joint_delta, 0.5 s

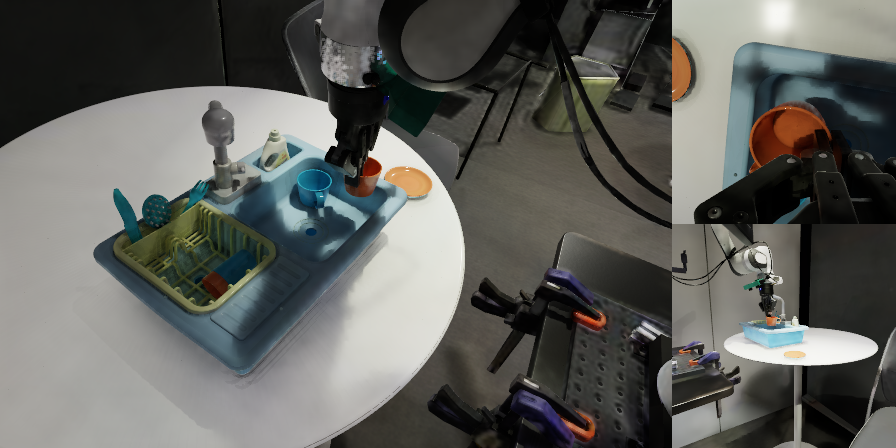R joints -17 12 17 -130 -17 140 12, 525 -27 155, -3 -13 -99, -3 99 -13, 4. Camera 338 432 524, 30 -66 -69, -87 -49 9

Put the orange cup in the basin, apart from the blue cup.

R513562481482428591525496
